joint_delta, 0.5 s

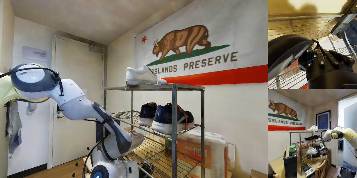R joints 25 38 -36 -121 132 126 -117, 686 -28 142, 78 40 -48, -23 90 37, 6. Camera 264 -516 594, 65 76 3, 76 -65 2

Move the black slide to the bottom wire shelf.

R429598593570715414467494
